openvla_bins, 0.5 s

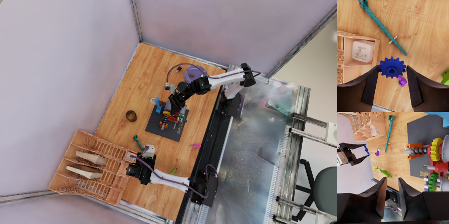R 24 0 1176, -71 54 45, 30 -34 89, 25. L -138 291 1180, -6 -32 95, 98 16 12, 52. Camera 1349, 0 -30 -95

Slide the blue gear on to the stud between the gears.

133 167 110 133 116 110 76 156 89 122 149 132 154 33
